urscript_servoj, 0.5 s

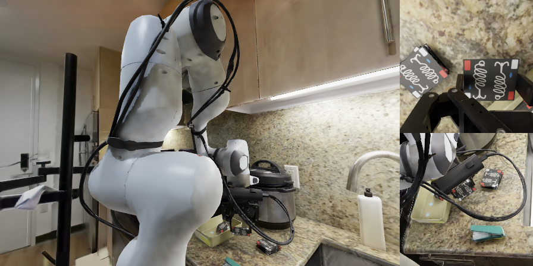R joints 27 2 -7 -153 1 155 -22, 393 142 64, -1 -1 -100, -67 75 0, 64. Camera -100 -287 404, 59 80 6, 81 -59 -4
servoj([0.4713, 0.0343, -0.1242, -2.6641, 0.0169, 2.7009, -0.3857])
rq_move(48)

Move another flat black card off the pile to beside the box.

servoj([0.5214, -0.0417, -0.0467, -2.7539, -0.0107, 2.7316, 0.2076])
rq_move(80)
